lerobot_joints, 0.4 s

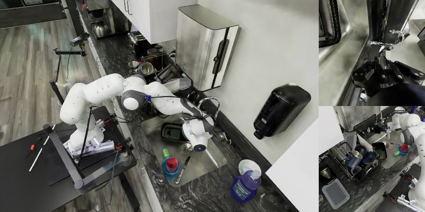R joints -31 61 -8 -79 92 99 -55, 713 -230 213, 67 71 -22, 10 21 97, 25. Camera 8 -813 1172, 37 59 -71, 85 -53 0
{"j1.pos": -31.0, "j2.pos": 61.4, "j3.pos": -8.2, "j4.pos": -79.2, "j5.pos": 92.3, "j6.pos": 99.4, "j7.pos": -54.8, "grip.pos": 29}

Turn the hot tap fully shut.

{"j1.pos": -30.4, "j2.pos": 51.1, "j3.pos": -6.1, "j4.pos": -97.7, "j5.pos": 101.5, "j6.pos": 107.1, "j7.pos": -61.9, "grip.pos": 0}
